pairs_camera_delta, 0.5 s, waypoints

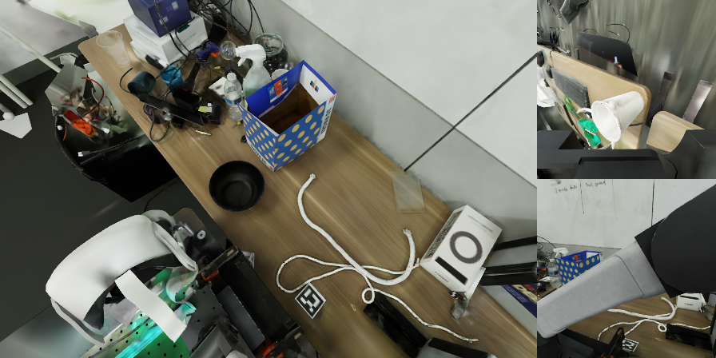R 398 700 395, 47 70 54, -58 -21 78, 48. Camera 784, 0 -41 -91

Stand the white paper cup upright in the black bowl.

position x=+24 y=+25 z=+13 rotation rx=-1.9 ry=+1.6 rz=-0.7 grip=-1
